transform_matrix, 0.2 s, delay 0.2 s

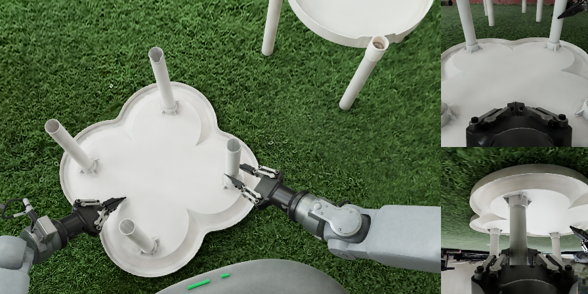R 418 -101 112, 70 59 -40, -64 77 -1, 28. L 443 157 22, 35 -78 -52, -92 -40 -1, 0. Camera 119 8 1248, 30 -8 -95, -26 -96 0
right matrix: -0.300 -0.644 0.704 0.418 -0.268 0.765 0.585 -0.101 -0.916 -0.013 -0.402 0.112; gripper: 0.028
left matrix: 0.199 -0.917 0.345 0.443 -0.481 -0.398 -0.781 0.157 0.854 -0.011 -0.521 0.022; gripper: 0.000

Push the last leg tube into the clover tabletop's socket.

right matrix: -0.309 -0.644 0.700 0.417 -0.278 0.765 0.581 -0.102 -0.910 -0.015 -0.415 0.109; gripper: 0.050
left matrix: 0.208 -0.916 0.342 0.434 -0.490 -0.400 -0.774 0.174 0.846 -0.006 -0.533 0.033
